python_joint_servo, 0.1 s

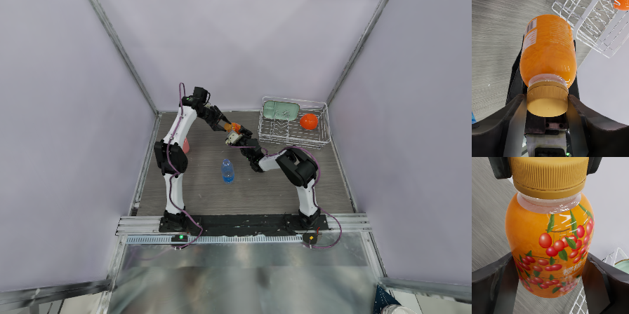R joints 41 118 58 62 12 -42, 457 18 159, 87 49 3, 35 -67 66, 56. L joints -15 125 127 -65 31 -56, 447 76 222, 26 -59 -76, 46 -62 64, 39. Camera -169 17 958, 50 1 -87, -1 -100 -2
right.servo_j([0.714, 2.062, 1.020, 1.076, 0.204, -0.733])
right.gripper.move(0.056)
left.servo_j([-0.255, 2.185, 2.217, -1.131, 0.533, -0.970])
left.gripper.move(0.039)

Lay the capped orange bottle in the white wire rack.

right.servo_j([0.715, 2.063, 1.022, 1.075, 0.209, -0.735])
right.gripper.move(0.015)
left.servo_j([-0.264, 2.211, 2.284, -1.166, 0.520, -0.840])
left.gripper.move(0.028)
